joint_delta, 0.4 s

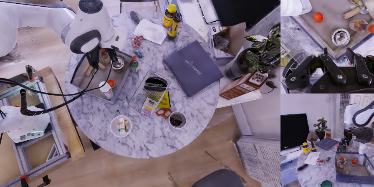R joints -21 8 31 -129 -8 139 17, 536 90 236, 3 0 -100, 5 100 0, 50. Camera 500 -288 942, 10 20 -98, 90 -44 0

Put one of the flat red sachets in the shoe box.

R448567421573516475587499
